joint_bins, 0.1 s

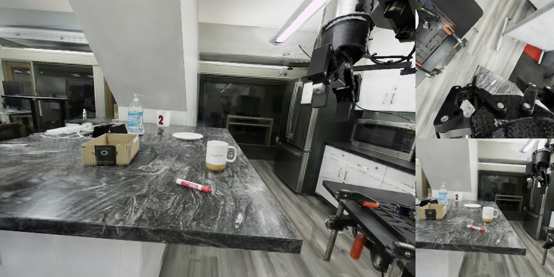R joints -4 -33 5 -162 25 130 31, 351 57 270, 5 29 -96, 73 64 24, 84. Camera 503 422 273, 22 -95 -21, -97 -24 8

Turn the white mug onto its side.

126 132 124 128 132 132 128 253
